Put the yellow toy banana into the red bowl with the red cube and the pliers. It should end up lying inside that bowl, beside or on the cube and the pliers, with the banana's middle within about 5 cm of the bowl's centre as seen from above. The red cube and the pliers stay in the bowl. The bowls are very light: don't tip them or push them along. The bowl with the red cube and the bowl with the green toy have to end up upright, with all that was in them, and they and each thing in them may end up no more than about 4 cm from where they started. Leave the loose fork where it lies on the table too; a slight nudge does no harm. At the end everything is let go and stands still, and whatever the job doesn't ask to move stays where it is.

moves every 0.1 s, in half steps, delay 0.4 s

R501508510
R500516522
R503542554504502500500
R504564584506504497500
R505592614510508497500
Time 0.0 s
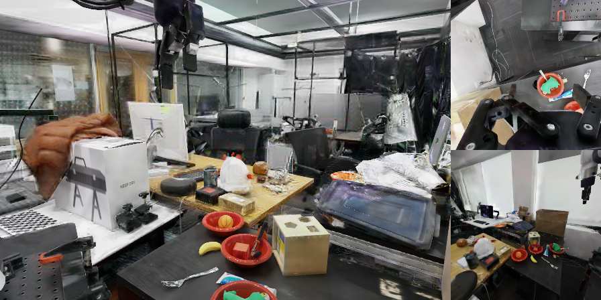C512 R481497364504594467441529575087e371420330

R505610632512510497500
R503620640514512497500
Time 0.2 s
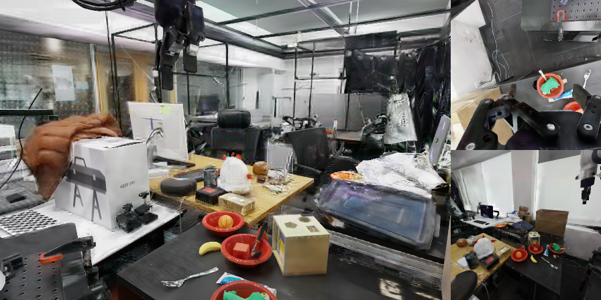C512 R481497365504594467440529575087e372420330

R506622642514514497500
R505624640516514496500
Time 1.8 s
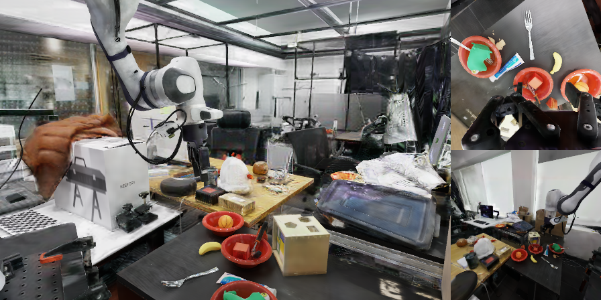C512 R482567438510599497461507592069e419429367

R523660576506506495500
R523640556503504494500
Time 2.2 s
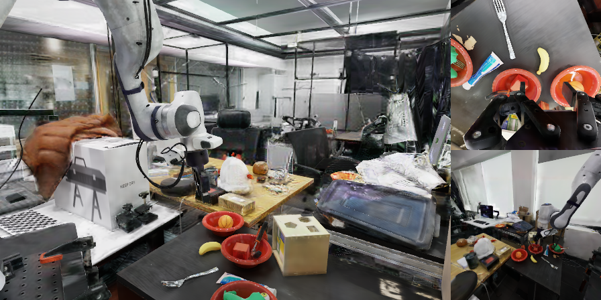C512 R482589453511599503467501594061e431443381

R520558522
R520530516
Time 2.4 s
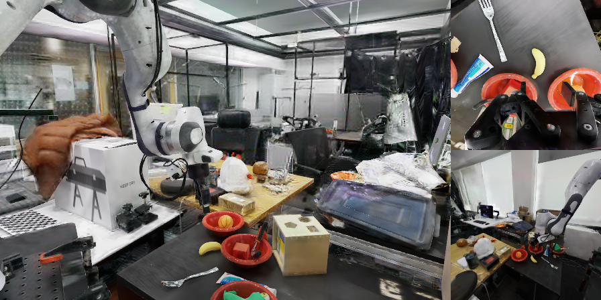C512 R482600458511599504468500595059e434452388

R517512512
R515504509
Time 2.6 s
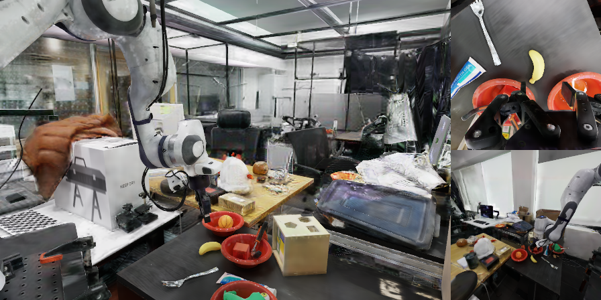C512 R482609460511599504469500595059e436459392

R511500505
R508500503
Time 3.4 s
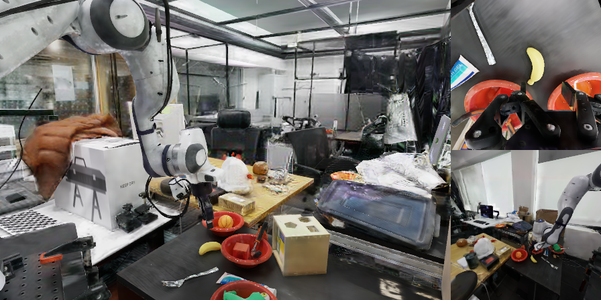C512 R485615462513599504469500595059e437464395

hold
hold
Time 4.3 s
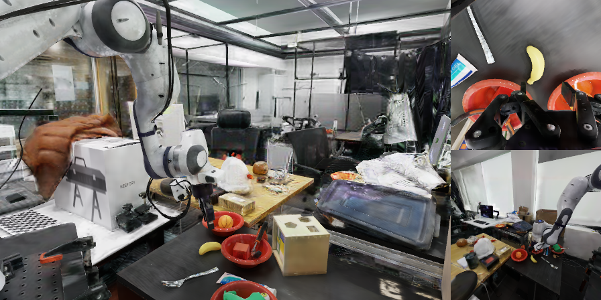C512 R485617462512599504468501595059e438467396

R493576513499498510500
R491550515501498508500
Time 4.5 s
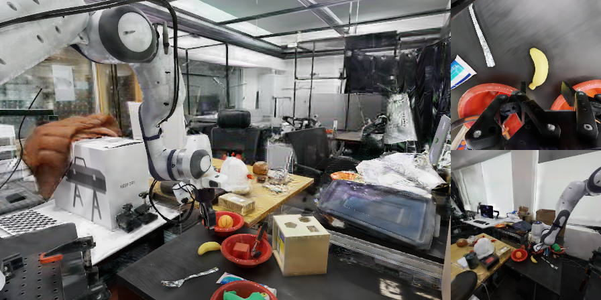C512 R486622462507600501465502594059e442472395

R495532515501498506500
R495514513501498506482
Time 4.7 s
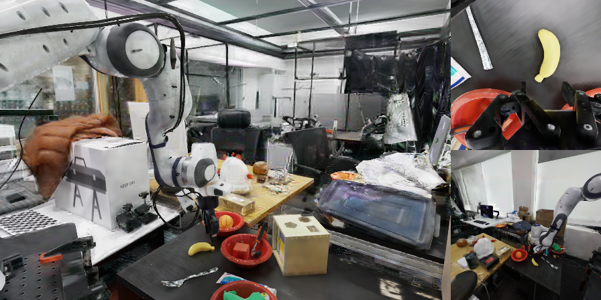C512 R487630461504600500463502593059e445478395

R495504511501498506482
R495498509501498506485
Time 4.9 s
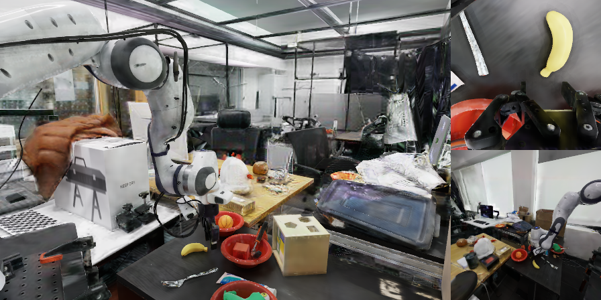C512 R486636461503600499463501593059e446484395

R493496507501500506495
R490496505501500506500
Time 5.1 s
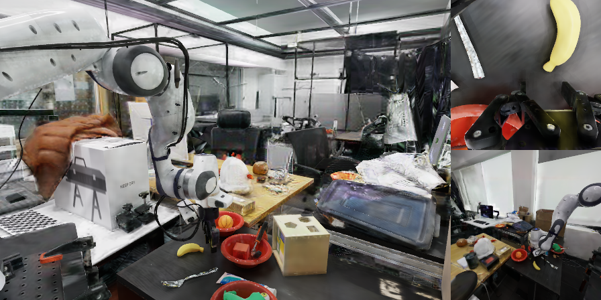C512 R486638461502600500463501593059e446486396

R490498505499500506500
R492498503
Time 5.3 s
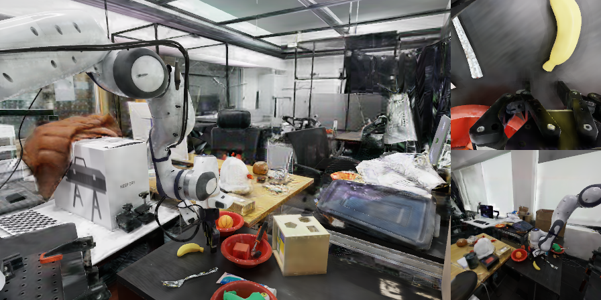C512 R487639462503600500463501593044e446487396

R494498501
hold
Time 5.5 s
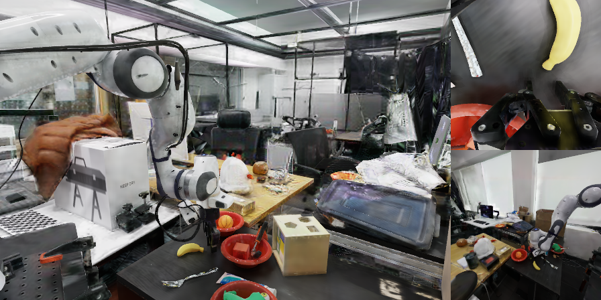C512 R487639462503600500463501593041e446487396

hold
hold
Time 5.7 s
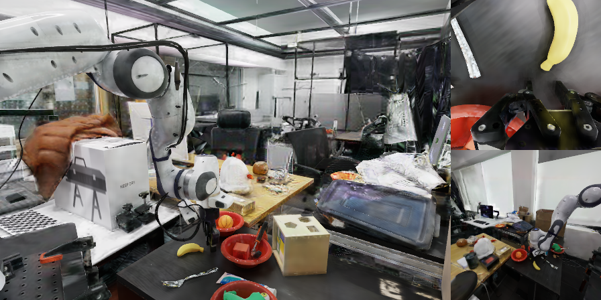C512 R487639463502600500463500593041e446487396

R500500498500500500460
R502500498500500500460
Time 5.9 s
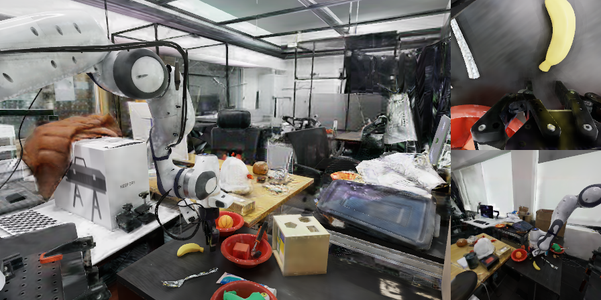C512 R486638463501600500463500593041e446487396

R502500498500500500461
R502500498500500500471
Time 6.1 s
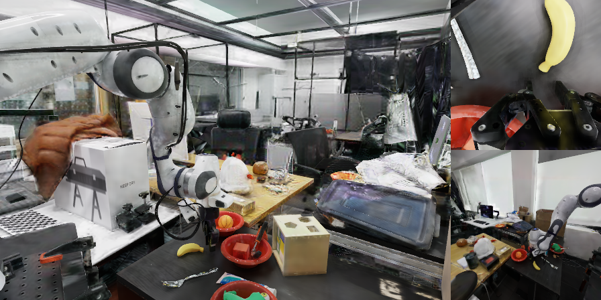C512 R486638463500600499463501593041e446487396

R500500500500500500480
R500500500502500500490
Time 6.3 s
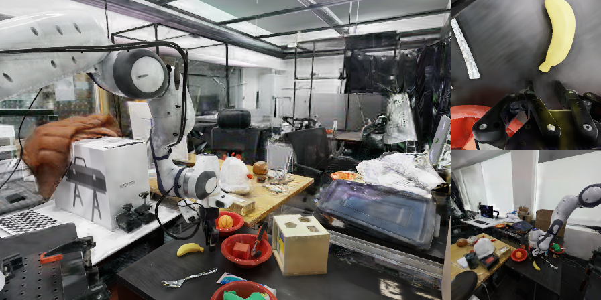C512 R486639463500600499463501593038e446487396

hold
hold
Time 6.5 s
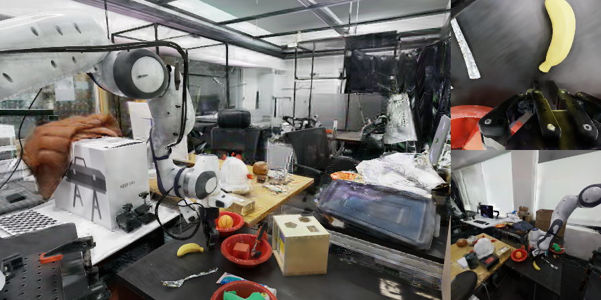C512 R486639463500600499463501593015e446487396

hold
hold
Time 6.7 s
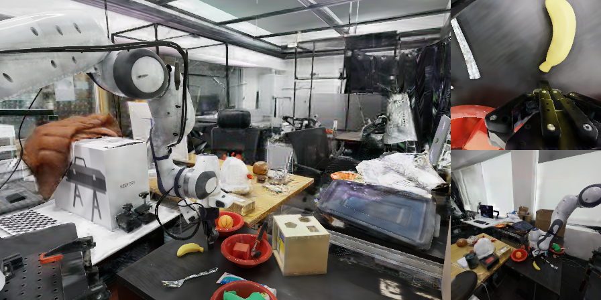C512 R486639463500600499463501593000e446487396

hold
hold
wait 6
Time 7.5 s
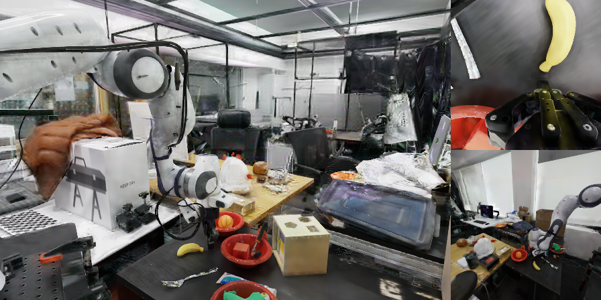C512 R486639463500600500463500593000e447487396

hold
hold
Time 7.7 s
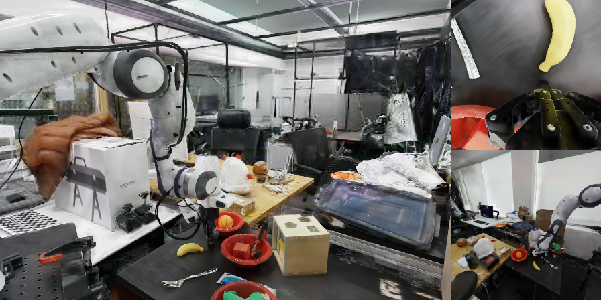C512 R486639463500600500463500593000e447488396

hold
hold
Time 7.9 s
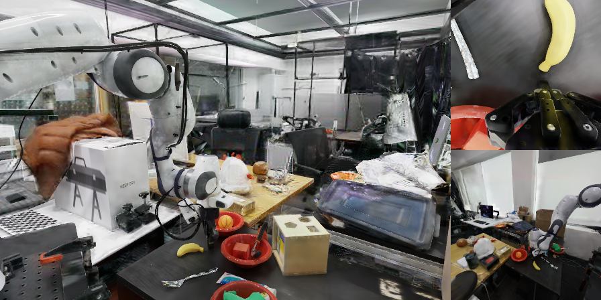C512 R486639463500600500463500593000e447488396

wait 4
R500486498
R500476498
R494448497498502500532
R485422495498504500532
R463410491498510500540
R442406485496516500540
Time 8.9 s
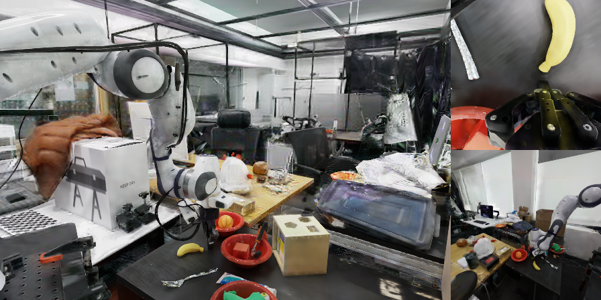C512 R486639463500600500463500593000e447487396

R416426480496518502539
R397446478496520500531
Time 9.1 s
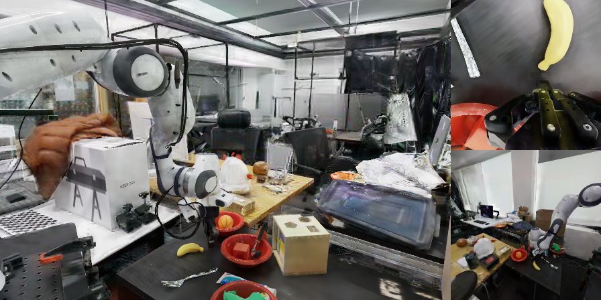C512 R486636463500600501463499593007e446485396

R406490479498516500522
R426528481498512500513
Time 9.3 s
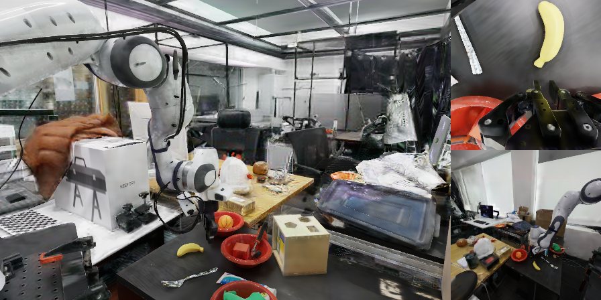C512 R485631464501600501464499593025e445480395

R462554482498510498500
R489570489498508498500
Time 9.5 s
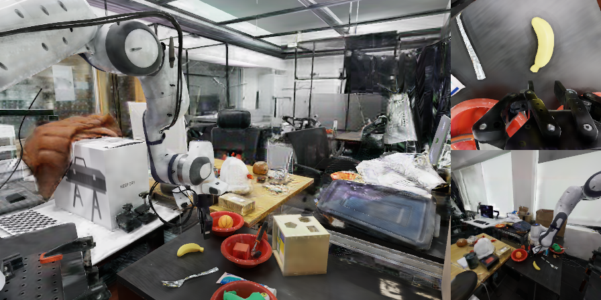C512 R479626463500600501467499594042e443474395

R506570495498508496500
R511566505500506496500
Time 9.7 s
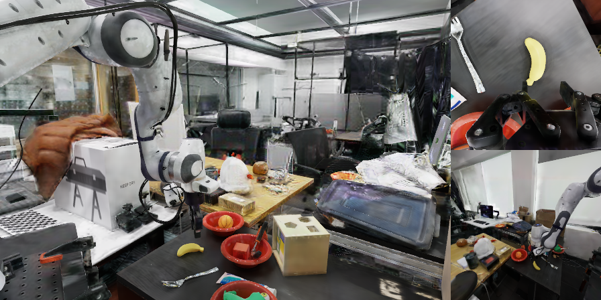C512 R473624463499600501469499595055e441471396

R515552515500506496500
R514540519500506496500
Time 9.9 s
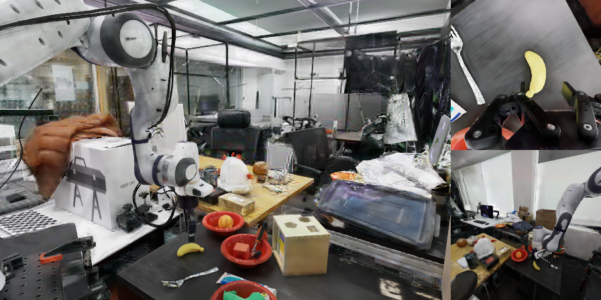C512 R467627461499600500469499595060e439471397

R516526519500506496482
R516518519500506496482
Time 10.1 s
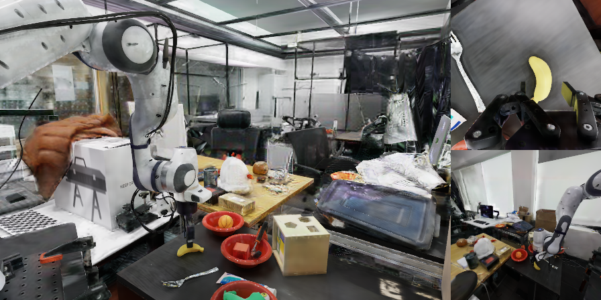C512 R466632459498600500470500595060e440475398

R514514517500506496485
R513512515500506496494
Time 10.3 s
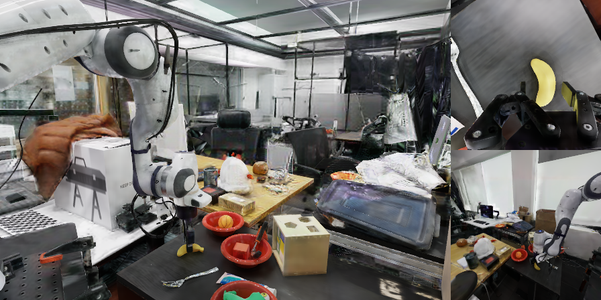C512 R466635458498600500470500595060e440477399

R511512515500506496500
R511512513500506496500
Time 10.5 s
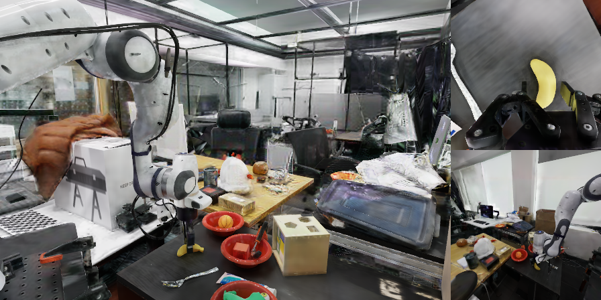C512 R466637459498600500470500595057e440478399

R509512513
R505510510
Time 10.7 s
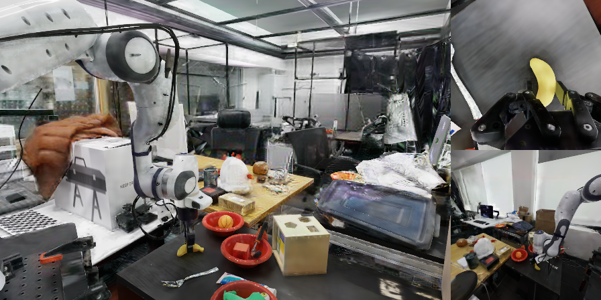C512 R467637459498600500470499595041e440479400

R505506506
hold
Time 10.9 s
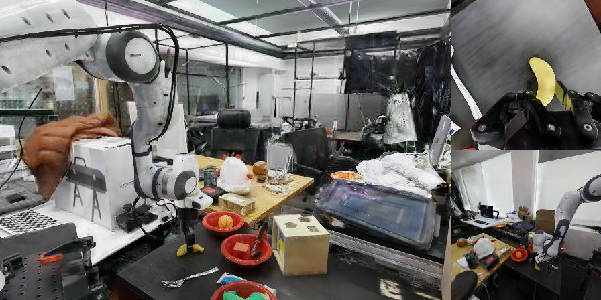C512 R467637460499600500471500596041e440479400

R502498498
R502496496500500500460
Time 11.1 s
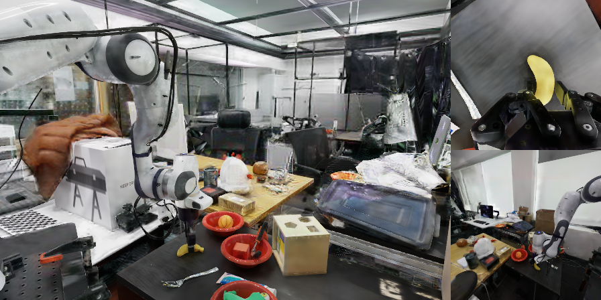C512 R468638461500600500472500596041e439480401

R500496496500500500460
R498496496500500500462
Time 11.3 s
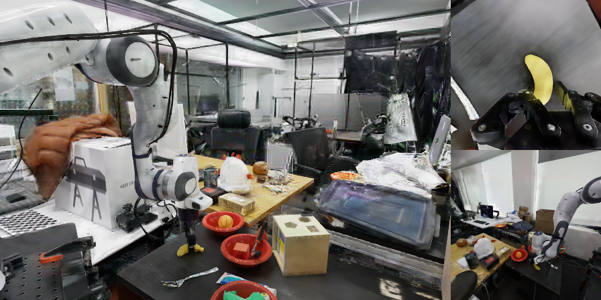C512 R468639461500600500473500596041e439481401

R498496496500498502471
R498496496500498502474
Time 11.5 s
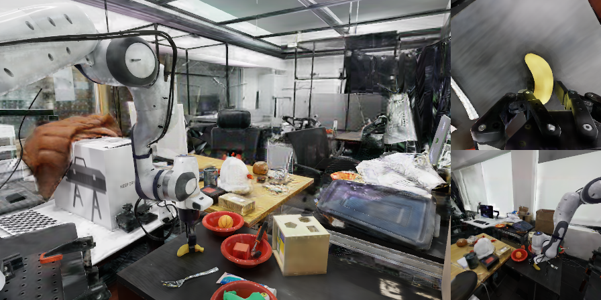C512 R468639461501600500473500596041e439481402

R498496496500498502474
R498496496500498502474
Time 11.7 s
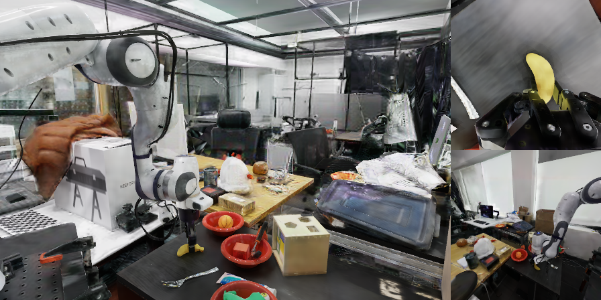C512 R468639461501600500473500596027e439481402

R498496496
R498496496
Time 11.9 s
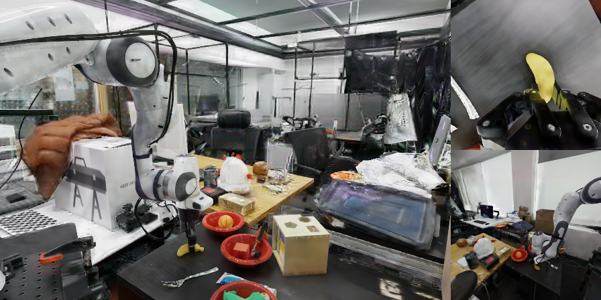C512 R468639461501600500473500596026e439481401

R496496496
R496498498
R494498499
R494498499
R496498498
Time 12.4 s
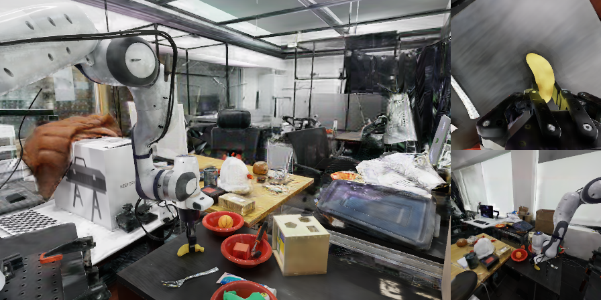C512 R469639461500600500473500596026e439481401

R496498498
hold
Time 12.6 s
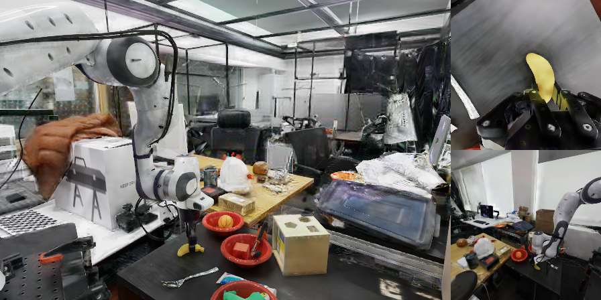C512 R469639461500600500472500596026e439481401

hold
hold
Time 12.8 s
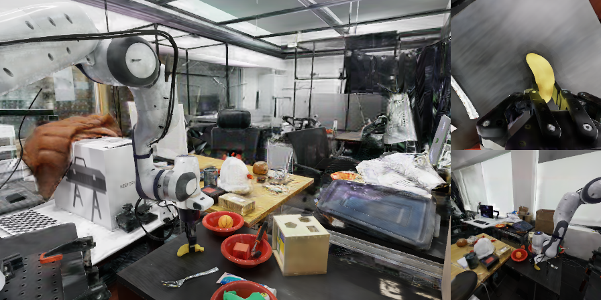C512 R468639461500600500472500596026e440481401

hold
hold
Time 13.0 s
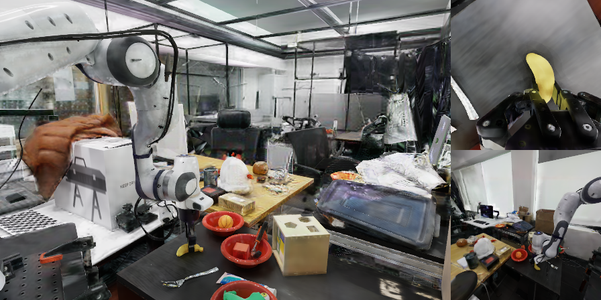C512 R468639461500600500472500596026e440481401

hold
hold
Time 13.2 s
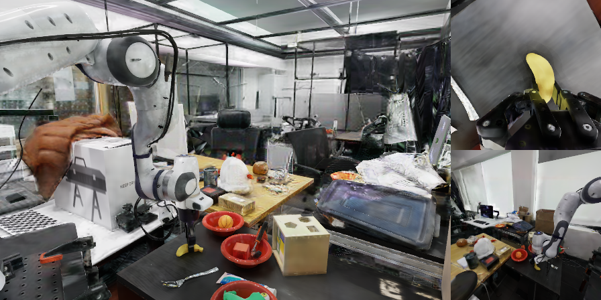C512 R468639461499600500472500596026e439481401

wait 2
R502488498
R502476498
R506442497
R510414497
R534388495498516498490
R554374493498532496490
R589394489497552494490
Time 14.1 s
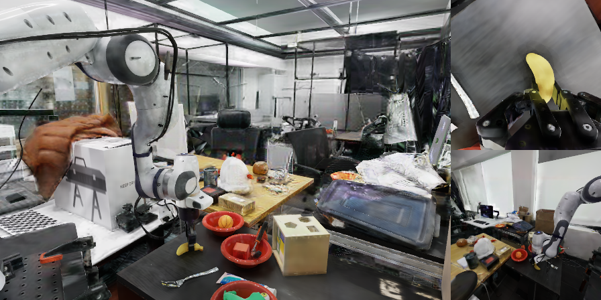C512 R468637461500600501472499596026e439479401

R613424487499566494490
R633462485499574492490
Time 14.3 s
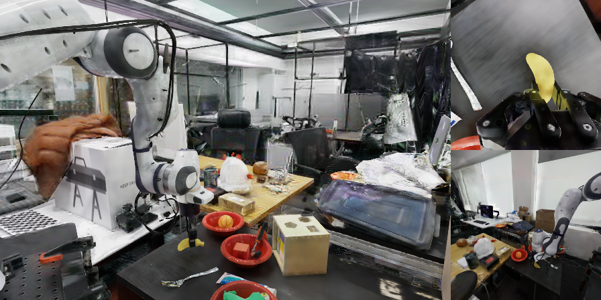C512 R470632462501600501472499596026e439475399

R646490492501578492490
R651510502501576492490
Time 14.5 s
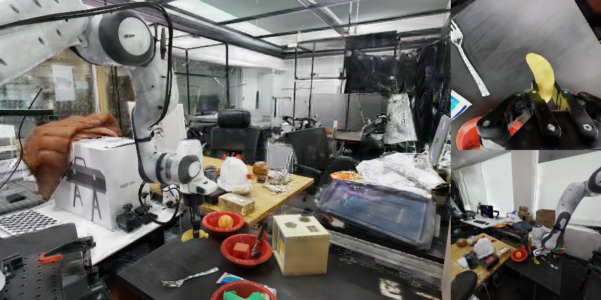C512 R475623462502600500479500598026e438469397

R652522512501572492490
R636534519501556494490
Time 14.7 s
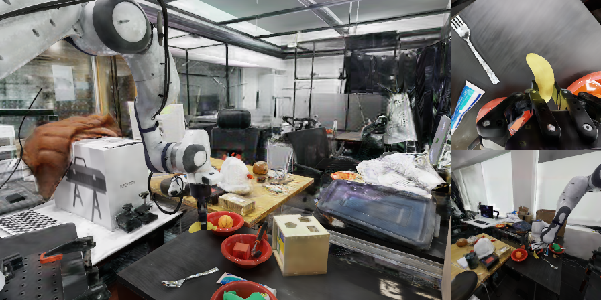C512 R483615460504600500495501600026e438465395

R623540522501542494490
R591542525502526496490
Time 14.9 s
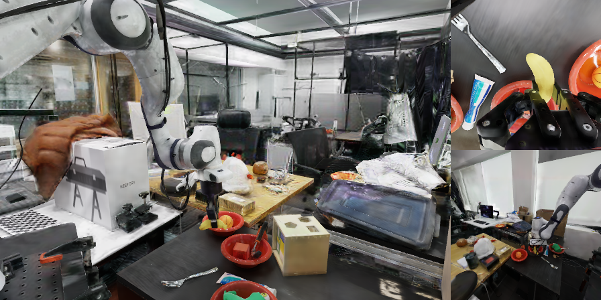C512 R494613457507600498514501599026e439465394

R567538526502516498490
R541532526502510500490
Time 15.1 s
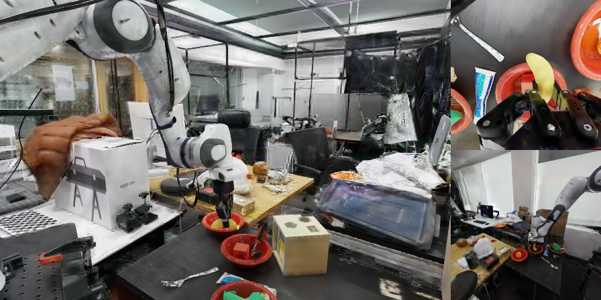C512 R504612456508600497530500595026e440468395

R524526524502508500490
R514522521502506500490
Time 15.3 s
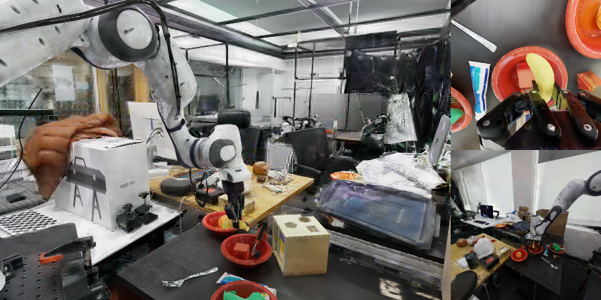C512 R512613456509599496539500592026e442473395

R510520519
R508518517
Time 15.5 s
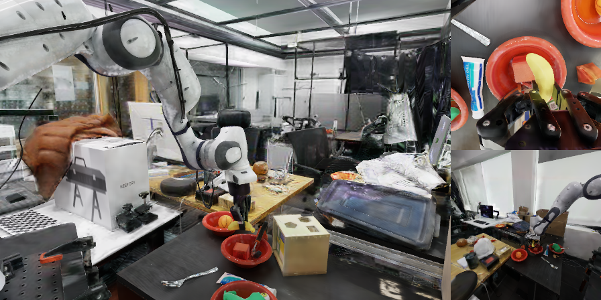C512 R517614456510599496542500591026e444476395

R508518515
R508516515
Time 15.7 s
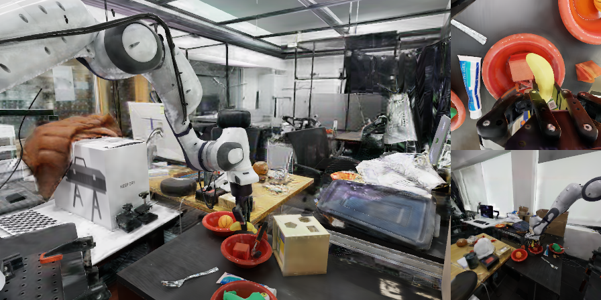C512 R518615457510599496543499591026e444478395

R505510514
R505504510
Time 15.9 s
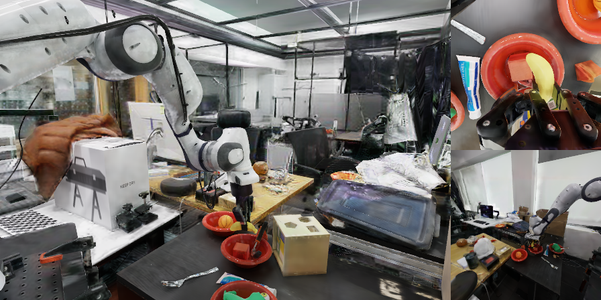C512 R518615457510599496543499590026e444478396

R503498506
R502496500
